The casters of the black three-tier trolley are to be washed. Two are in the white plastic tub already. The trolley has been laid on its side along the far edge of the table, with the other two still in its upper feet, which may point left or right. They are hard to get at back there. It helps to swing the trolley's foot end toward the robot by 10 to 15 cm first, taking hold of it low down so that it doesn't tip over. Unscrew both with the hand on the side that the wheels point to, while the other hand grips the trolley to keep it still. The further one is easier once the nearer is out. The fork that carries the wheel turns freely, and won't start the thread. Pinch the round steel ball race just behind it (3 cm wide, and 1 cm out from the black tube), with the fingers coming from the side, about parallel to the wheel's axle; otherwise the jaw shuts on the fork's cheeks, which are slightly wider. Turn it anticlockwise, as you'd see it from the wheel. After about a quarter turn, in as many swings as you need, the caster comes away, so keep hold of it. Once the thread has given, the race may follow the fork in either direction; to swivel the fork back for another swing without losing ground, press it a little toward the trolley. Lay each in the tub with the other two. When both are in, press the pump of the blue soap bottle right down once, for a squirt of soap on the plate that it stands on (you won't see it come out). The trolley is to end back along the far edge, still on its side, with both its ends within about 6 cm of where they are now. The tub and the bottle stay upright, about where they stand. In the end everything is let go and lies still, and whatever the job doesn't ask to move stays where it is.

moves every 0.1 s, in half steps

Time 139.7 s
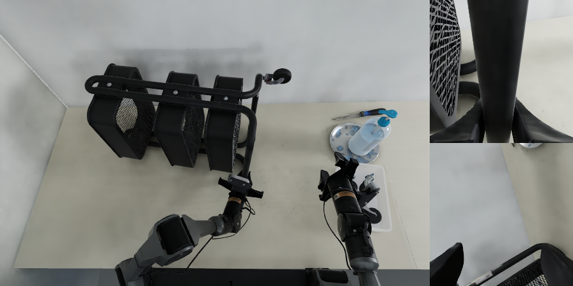C563 R582693332507544590470587460073 L520740340529537588595502467022

R437434547524474488500
R436436552524476488500
R436442555523478490500
R435442556523478490500
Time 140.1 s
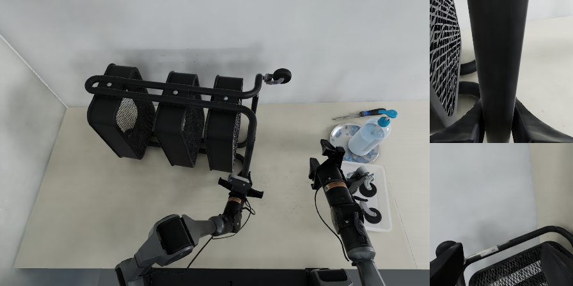C563 R571687340496536593481592464073 L520740340529537588595502467022

R453454542518484493500
R452452544518486493500
R449452551519486492500
R441448561520486490500
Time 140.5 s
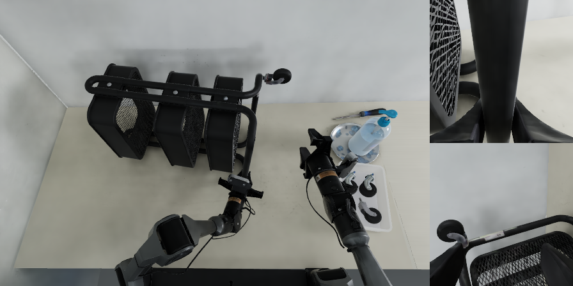C563 R563683347488530595489594469073 L520740340529537588595502467022

R455454546518490493500
R458456549519492494500
R455456556519492494500
R449452567522490494500
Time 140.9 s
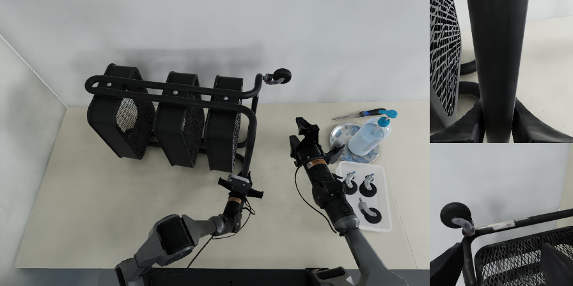C563 R555679356483524595494596474073 L520740340529537588595502467022

R464456551518494496500
R465458553520494497500
R461458561520494497500
R456456572522492497500
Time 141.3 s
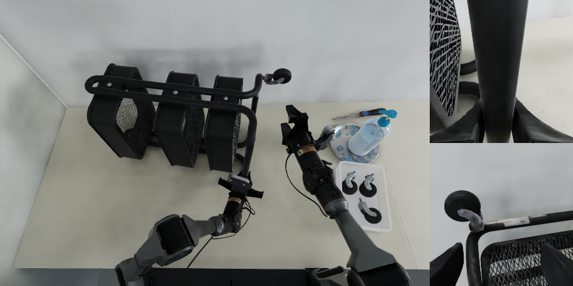C563 R548677366479518596497598481073 L520740340529537588595502467022

R466460552518494496500
R467462553520494497500
R471462556520496497500
R469462557520496497500
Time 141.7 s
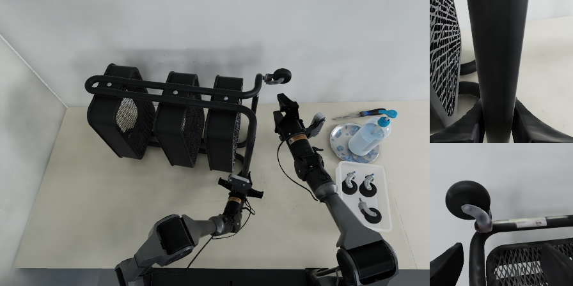C563 R543675375477512596499599487073 L520740340529537588595502467022

R474464548518496499500
R478466539517498498500
R483466532516498499500
R487468528514498498500
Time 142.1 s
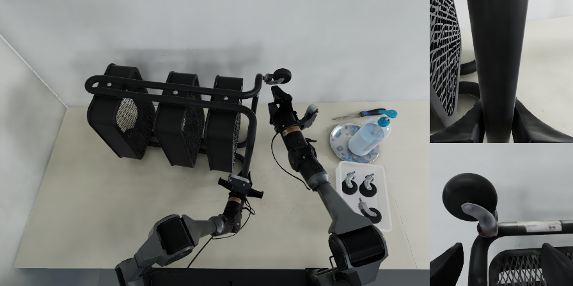C563 R539674382475508597501600492073 L520740340529537588595502467022

R492470521513500500500
R491470518513500500500
R492470517513500500500
R492470517512500501500
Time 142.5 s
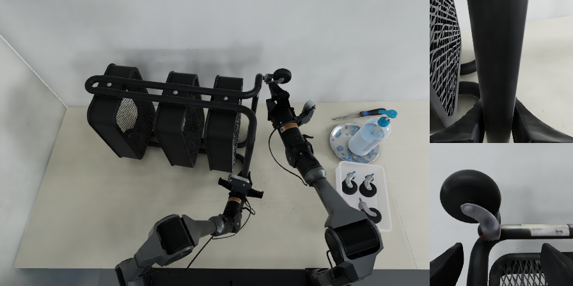C563 R538674385475505597502600495073 L520740340529537588595502467022

R492470517512500501500
R496470512509500502500
R498470506509500502500
R499472502509500502500
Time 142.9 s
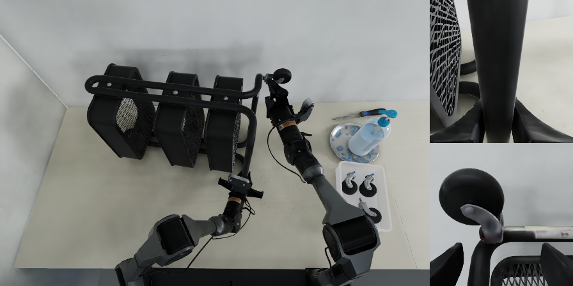C563 R537673387475504597502600496073 L520740340529537588595502468022

R500474503507500500500
R499474502507500500500
R500474500507500500500
R500480500506500502500
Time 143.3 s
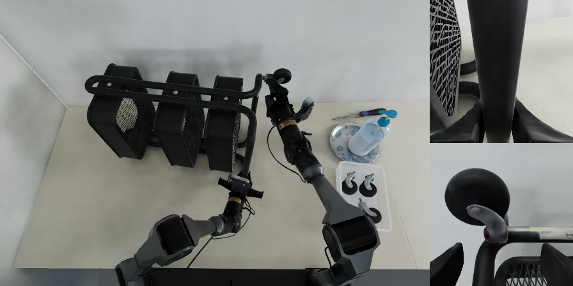C563 R537672387475503597502600498073 L520740340529537588595502468022

R500486500
R500488500
R501494498
hold
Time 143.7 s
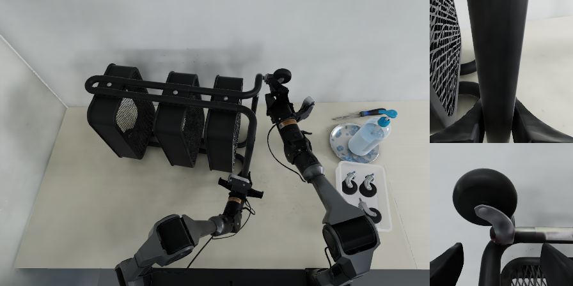C563 R537670387475501597501600499073 L520740340529537588595502468022

hold
hold
R498498506497500500500
R496498512
R492500524493498500500
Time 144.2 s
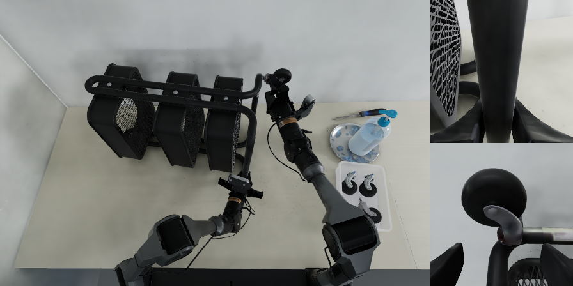C563 R536668388475499597500600501073 L520740340529537588595502468022

R489510532488498499500
R491518526488500499500
R492520524491500498500
R495518524493500500500
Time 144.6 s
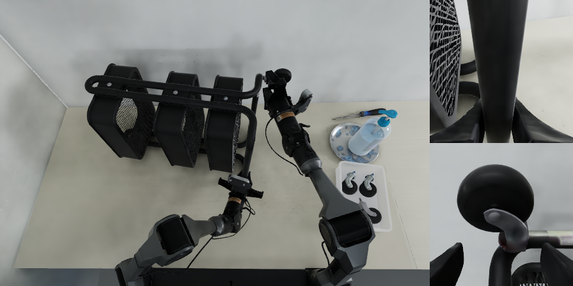C563 R535668392474502597500600498073 L520740340529537588595502468022

R496516522493500500500
R496516519493500500500
R496516519494500498500
R496516519
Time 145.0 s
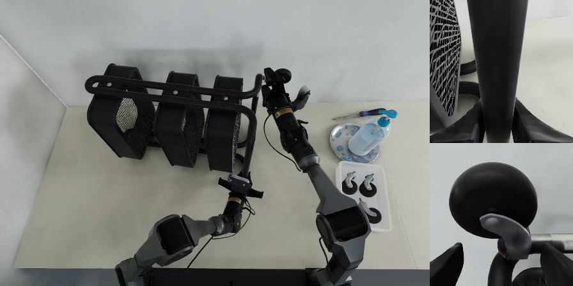C563 R534668395474502596500600498073 L520740340529537588595502468022

R497518518
R496516515
R499516514
R499516512
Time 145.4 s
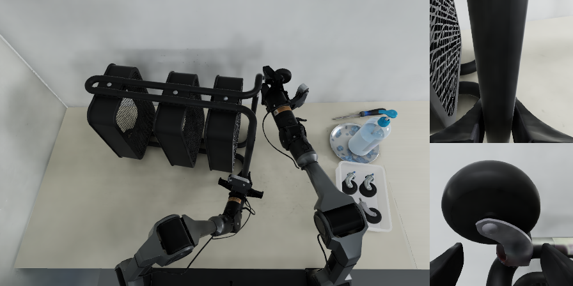C563 R533668397474503596500600497073 L520740340529537588595502468022

R500514507
R501514506
R502514504
R502514504
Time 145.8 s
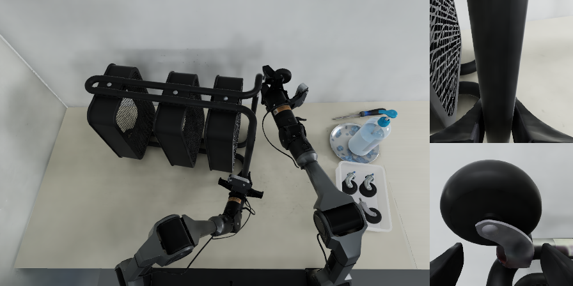C563 R533668397474503596500600497073 L520740340529537588595502468022

R502516504
R502514504
R503508502
hold
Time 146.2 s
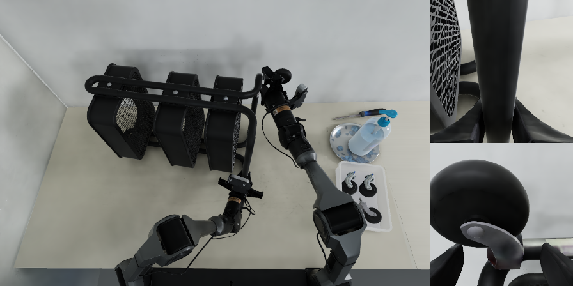C563 R533670397474505596501600495073 L520740340529537588595502468022

hold
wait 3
R504500501
R504500501502502501460
R504500501502502501460
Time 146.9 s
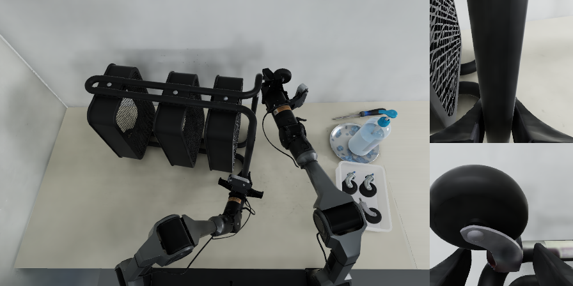C563 R533670398474505596501600495049 L520740340529537588595503468022

R503500500501500498460
R500500500503500500461
R500498500506500499472
R498498499511500498472
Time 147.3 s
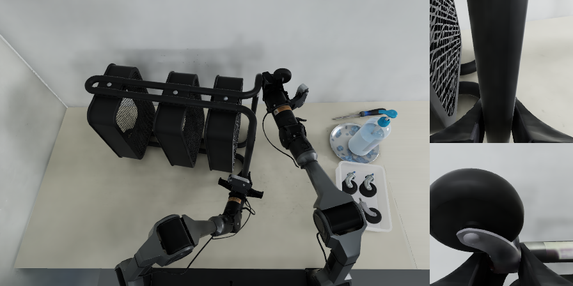C563 R534671398474504597501600495028 L520740340529537588595503468022

R498498499525500496472
R500496500538500493490
R498494499547500491490
R498494499550500490490
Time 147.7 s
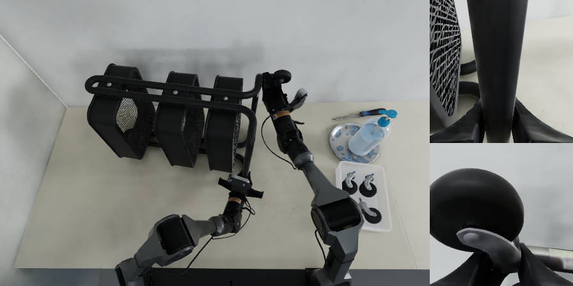C563 R534670398475486596503599515028 L520740340529537588595503468022

R498494499553500490490
R500494497553500490490
R500494497551500489490
R500494497550500490490
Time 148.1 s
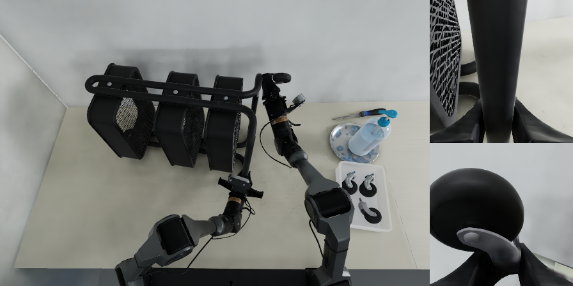C563 R534670398473461588508590542028 L520739340529537588595503468022

R500494497539500492490
R500496497528500493490
R500494497515500494490
R500492497508500496490
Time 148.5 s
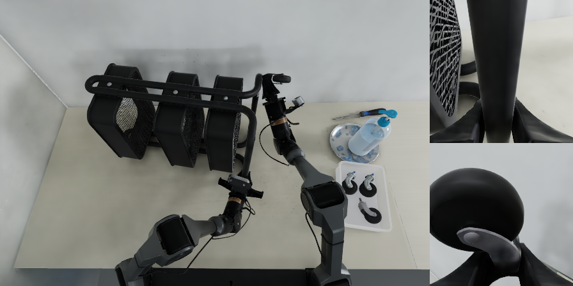C563 R534670398472449581510583555028 L520739340529537588595503468022

R499486492504500498540
R500480487501498498540
R506478485501500498540
R512476481502500501524
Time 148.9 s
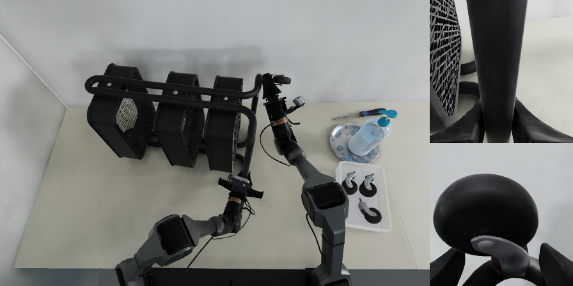C563 R534668396472449581511582556074 L520740340529537588595503468022

R539480482502504504509
R566486482502508507500
R556486485502508507500
R545486487502506507500
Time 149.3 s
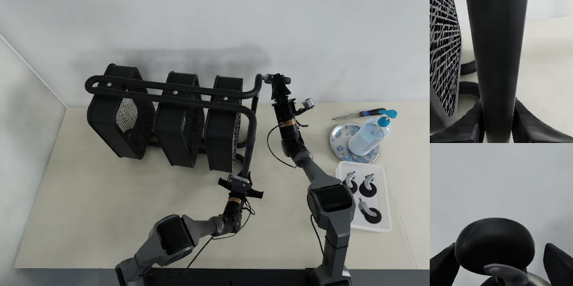C563 R542667395476448582512582555079 L520740340529537588595503468022

R532486487502504507500
R521486488502502504472
R512486491502500504472
R495488494500498503486
